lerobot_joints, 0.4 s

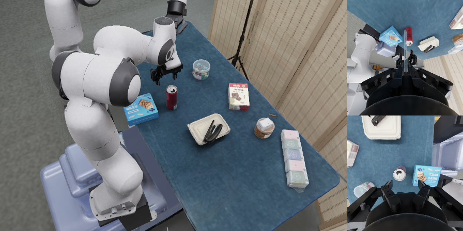R joints 19 -3 26 -135 2 133 88, 354 102 217, 1 1 -100, -100 -2 -1, 76. L joints 29 7 -15 -109 -31 74 -83, 437 217 350, -46 -64 -62, 81 -58 -1, 11. Camera 28 -675 1141, 24 52 -82, 90 -43 0
{"right_j1.pos": 18.5, "right_j2.pos": -2.7, "right_j3.pos": 26.2, "right_j4.pos": -134.6, "right_j5.pos": 1.6, "right_j6.pos": 132.7, "right_j7.pos": 87.8, "right_grip.pos": 89, "left_j1.pos": 28.8, "left_j2.pos": 6.7, "left_j3.pos": -15.1, "left_j4.pos": -108.9, "left_j5.pos": -30.6, "left_j6.pos": 74.4, "left_j7.pos": -83.5, "left_grip.pos": 13}

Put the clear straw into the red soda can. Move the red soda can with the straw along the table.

{"right_j1.pos": 28.5, "right_j2.pos": -23.7, "right_j3.pos": 27.6, "right_j4.pos": -150.2, "right_j5.pos": 13.7, "right_j6.pos": 128.0, "right_j7.pos": 79.1, "right_grip.pos": 89, "left_j1.pos": 24.6, "left_j2.pos": -7.1, "left_j3.pos": -17.1, "left_j4.pos": -128.0, "left_j5.pos": -46.2, "left_j6.pos": 85.5, "left_j7.pos": -91.3, "left_grip.pos": 13}
